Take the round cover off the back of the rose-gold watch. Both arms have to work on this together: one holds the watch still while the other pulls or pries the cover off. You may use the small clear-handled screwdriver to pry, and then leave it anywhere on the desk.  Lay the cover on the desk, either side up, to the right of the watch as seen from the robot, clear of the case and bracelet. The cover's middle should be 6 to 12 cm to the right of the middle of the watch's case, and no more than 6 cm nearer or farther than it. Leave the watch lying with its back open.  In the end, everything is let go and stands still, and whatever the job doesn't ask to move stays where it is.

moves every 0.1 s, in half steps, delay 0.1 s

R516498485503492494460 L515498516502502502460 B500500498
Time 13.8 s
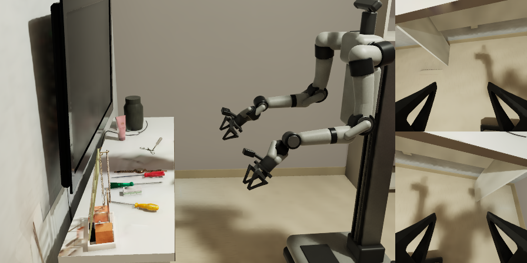C520 R530693786426567506488478597089e647638787 L547696647430569480492521598089e661639668

R525492468503484490460 L528492525502504504460
R539490454505476486468 L544492543504506504460
R549492453508474485489 L552494547504508502474
R538494464505480488500 L543498534504506502491
R538494466505480486500 L543498532502506502500e553514517
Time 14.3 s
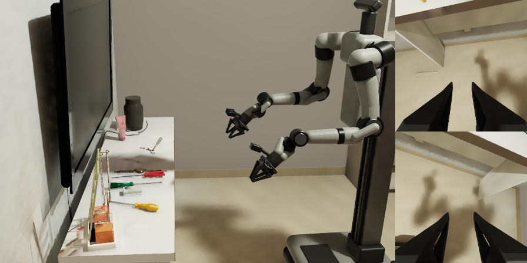C520 R538691777433574499471476593043e650638793 L554694657426566486496516599032e671642669

R544492458506476484500 L546492541504508504500e558514522
R534488461505480488500 L540492538504506502500
R534488463505480488500 L543498536502506502500
R543488456508476485500 L544490543502508504500
R530484459505478488500 L536490538502506504500
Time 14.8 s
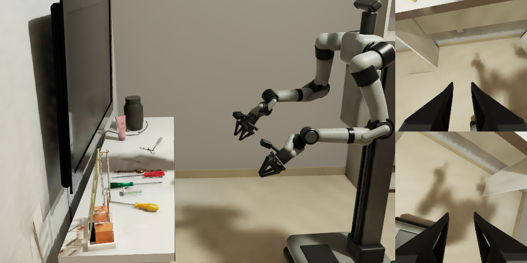C520 R550691768444583492452476584043e652635799 L563692667424564494502512599031e683644673

R526482464505480490500 L541496534502506504500
R534482461507476487500 L544488541503506506500
R530482461505480488500 L537488536501506506500e545500515
R528482463505480490500 L540494538502506504500e545498517
R534482459505476486500 L544490545504508504500
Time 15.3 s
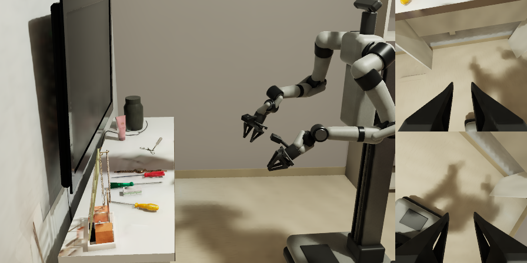C520 R560690758456589487436479573043e649631804 L573691677421562500506509599031e693644675

R530484459503478488500 L534488542504508504500
R526480464505480490500 L538494538502508504500
R534482461507478487500 L544488545501508506500
R530482459505480488500 L536488540503508506500
R524480460505480490500 L541494536502506504500
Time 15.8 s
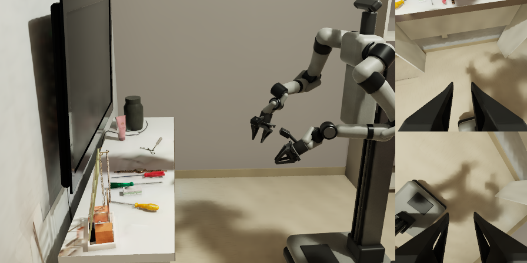C520 R570688749470594486421484559043e643625806 L582688688419558507513505599031e704642677

R533480453505476486500 L544488543501508506500
R528484459503480488500 L534486538501506506500
R521486466505482490500 L539496534502506502500e526482479
R528486463505480488500 L537490534501506506500e523482474
R533486453503480488500 L534486538503506506500
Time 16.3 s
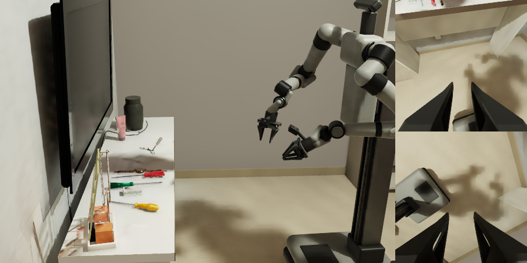C520 R580686740484598488410490542043e635618805 L592687699417555514518502598031e712638676

R509486473501490494500 L524496520
R506490479503492494500e471474489 L517492514500502502500
R512492479503490492500e469472489 L513488513497504506500e502490476
R509488475500490496500 L514490518500504504500e503490474
R502488478500492498500 L515498514
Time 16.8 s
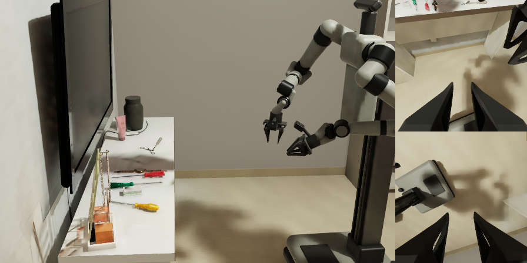C520 R587685735493599490405497532043e628613803 L597685705417552518521500598031e716636673

R506492480500492496500 L509494509500502502500
R510494481500494496500 L507492509
R506492482500494496500 L509494507500502504500
R508494485500494496500e481480490 L509492507e498492480
R506494484500494496500 L509494507e494492475
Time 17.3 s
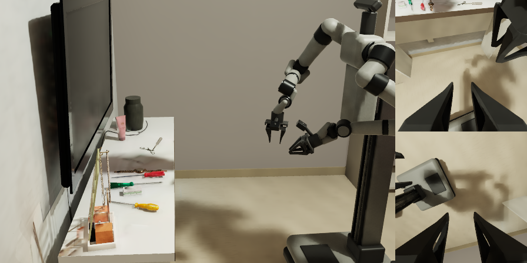C520 R589684731497600491404500526043e626611801 L601685709417551521524499597031e717634671

R493492489 L504496504
R491492489 L494494495
R495496491 L496496496
R495496491 L496496496
R495496491 L496496496
R495496491 L496496496
R495496493 L498498496
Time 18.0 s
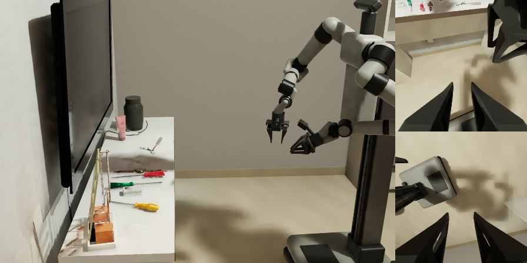C520 R590683731498600492403500525043e624608800 L602685710417551521524499597031e717633669

R496498496
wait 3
B505499502
B509497503
B514496504
B518495504
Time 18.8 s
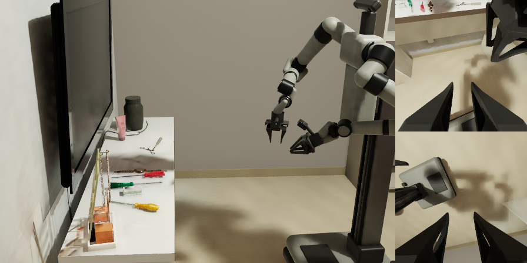C520 R589683730498600491403500524043e623608799 L602685710417551521524500597031e716633668

B519495504
B519494504
B519494505
B519494505
B519494505
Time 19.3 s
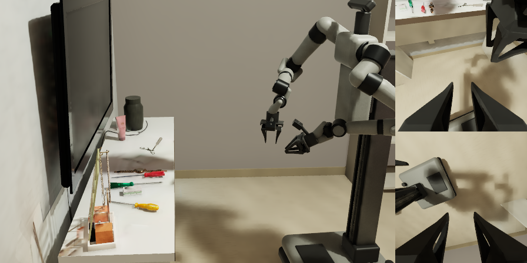C520 R582683729498600491403500523043e616608799 L596684709416551520523500597031e711633670

B519494504
B519494504
B519494504
B519495504
B519495505
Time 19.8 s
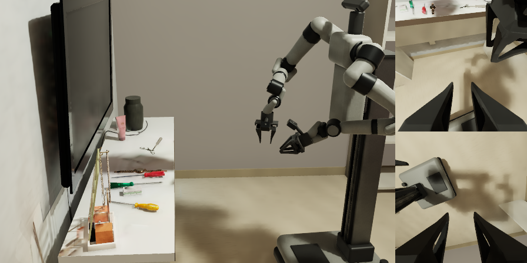C520 R576683729498600491402500522043e609608800 L590684709416551519522500598031e705633671

B519495505
B519494505
B519494504
B519494504
B519494504
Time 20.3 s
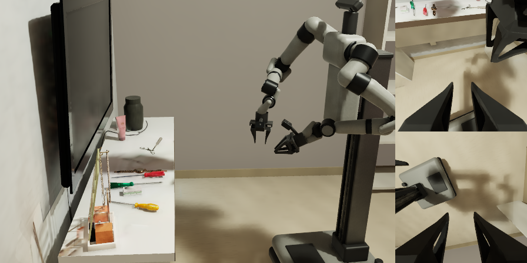C520 R570683729498600491402500521043e602608799 L584684709416551518520500598031e700633672

B519494504
B519494505
B519494505
B520494505
B520494504
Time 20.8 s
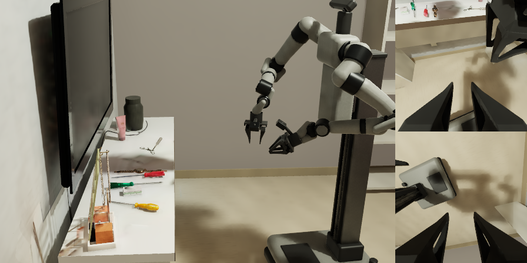C520 R564683728498600491402500520043e595608799 L578684709416551517519500598031e694633673

B520494504
B519494504
B519494505
B519495505
B519495504
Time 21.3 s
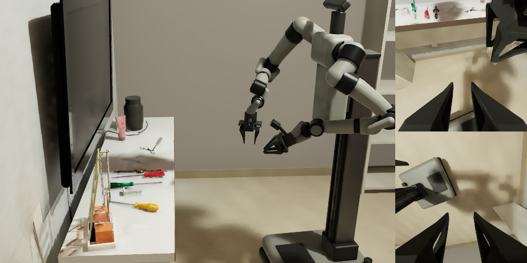C520 R558683728499600491402500518043e588608799 L572684708415551516518500598031e689633674

B519495504
B519494504
B519494505
B519494505
B519494505
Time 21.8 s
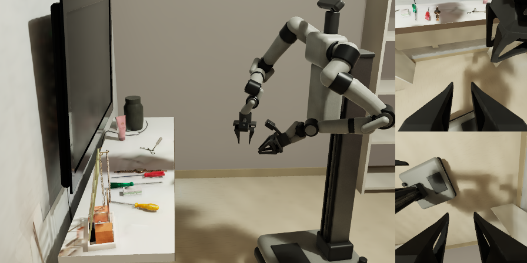C520 R552683727499600491402500517043e581608799 L566684708415551515517500599031e683633675

B519494504
B519494504
B519494504
B519494504
B519494505
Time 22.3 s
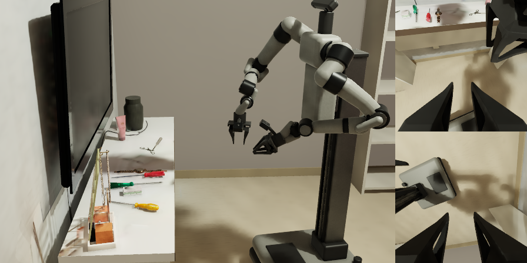C520 R546683726499600491401500516043e574608799 L560684707415551514516500599031e678633676

B519494505
B519494505
B519494504
B519494504
B519494504
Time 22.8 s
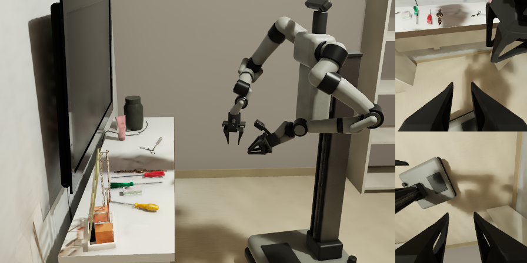C520 R539683726499600491401500515043e567608798 L554684707415551513515500599031e672633677

B519494504
B519494505
B519494505
B519494504
B519495504
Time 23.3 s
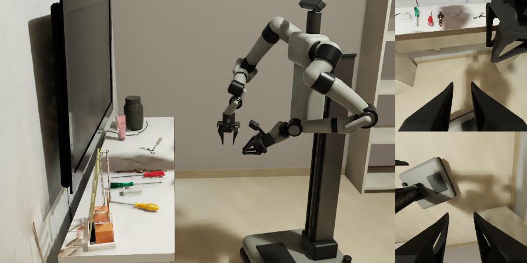C520 R533683725499600491401500514043e560608798 L548684706415551512513500599031e667633678

B519495504
B519495505
B519494505
B519494505
B519494504
